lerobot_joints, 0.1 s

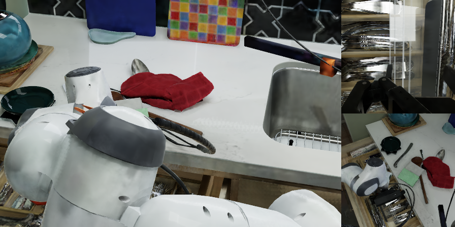R joints 49 59 -75 -119 59 112 -71, 487 -186 -97, -18 -1 -98, -23 97 3, 74. Camera -64 534 749, 42 -72 -55, -86 -50 0
{"j1.pos": 49.4, "j2.pos": 58.8, "j3.pos": -74.9, "j4.pos": -119.2, "j5.pos": 59.4, "j6.pos": 111.9, "j7.pos": -70.5, "grip.pos": 85}

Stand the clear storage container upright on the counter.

{"j1.pos": 52.0, "j2.pos": 58.2, "j3.pos": -75.6, "j4.pos": -121.4, "j5.pos": 59.6, "j6.pos": 112.3, "j7.pos": -70.1, "grip.pos": 78}
